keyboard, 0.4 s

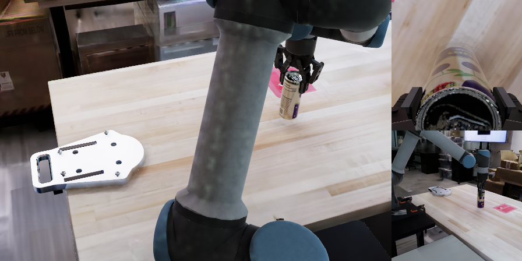R 264 756 1047, -1 100 -1, 75 0 -67, 50. Camera 890, 0 66 75, 100 -1 0

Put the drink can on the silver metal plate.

> a9 r20 s3 x40
